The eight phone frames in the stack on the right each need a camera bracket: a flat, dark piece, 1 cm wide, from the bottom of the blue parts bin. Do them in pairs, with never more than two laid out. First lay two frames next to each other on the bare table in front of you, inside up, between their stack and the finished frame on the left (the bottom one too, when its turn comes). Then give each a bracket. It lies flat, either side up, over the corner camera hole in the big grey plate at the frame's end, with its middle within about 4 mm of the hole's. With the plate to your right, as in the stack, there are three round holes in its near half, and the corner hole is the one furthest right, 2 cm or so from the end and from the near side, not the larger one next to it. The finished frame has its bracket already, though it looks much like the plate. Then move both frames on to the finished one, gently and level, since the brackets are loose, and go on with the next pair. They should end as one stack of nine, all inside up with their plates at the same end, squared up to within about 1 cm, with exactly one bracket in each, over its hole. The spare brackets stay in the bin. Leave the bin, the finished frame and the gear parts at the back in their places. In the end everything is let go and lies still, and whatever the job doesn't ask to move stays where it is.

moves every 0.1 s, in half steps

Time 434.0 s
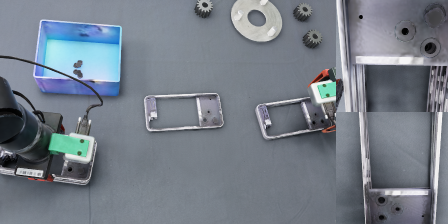C568 R612654314481598496483500599093 L476660285519598498488501401081

L499512499
L499508499
L499506499497502500515
L499506499497500500515
L500506500499500501511
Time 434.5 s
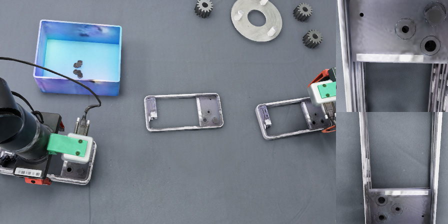C568 R612654314481598496483500599093 L475661285518598498488500401093

L500504500
hold
hold
hold
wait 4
L501484499
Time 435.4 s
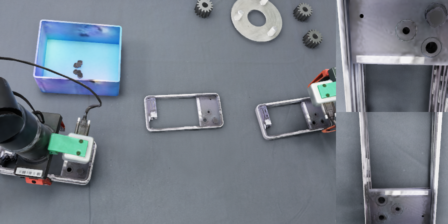C568 R612654314481598496483500599093 L476662285518598498488500401094

L501470499
L519462510501498499500
L540458521503496500500
L575472535503494500500
L612486547503496497500
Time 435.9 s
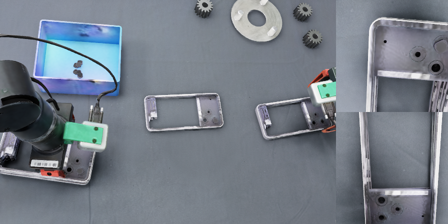C568 R612654314481598496483500599093 L484656288518598498495499400094

L633494553503498497500
L634494557503496500500
L634494557503494500500
L634494557501494499500
L633494555501496499500
